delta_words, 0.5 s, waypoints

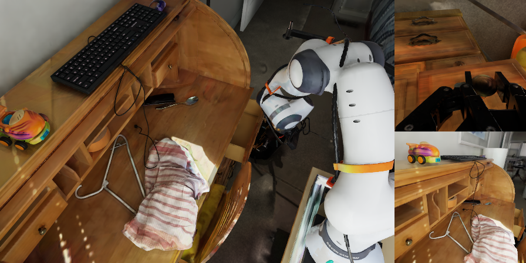R 281 1078 748, -42 91 -3, -39 -21 -90, 35. Camera 963, 0 79 62, 100 0 0

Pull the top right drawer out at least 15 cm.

R right 103 up 1 near 46 tipaway 0 close 35
